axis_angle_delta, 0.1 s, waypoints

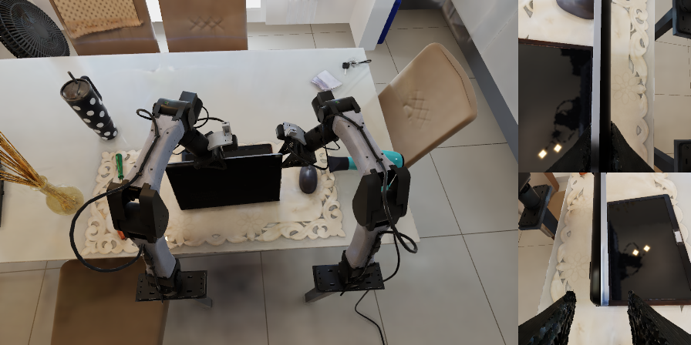R 316 -78 216, -14 74 -66, 98 4 -17, 47. L 303 99 217, -15 -55 -82, -97 -6 22, 13. Camera -123 21 996, 45 -3 -89, -5 -100 1

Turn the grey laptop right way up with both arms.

right position: -0.7 1.9 0.1; rotation: 0.68 0.54 0.49 2.5; gripper: 3.9
left position: -0.1 0.0 0.2; rotation: -0.81 0.19 -0.55 0.8; gripper: 0.0
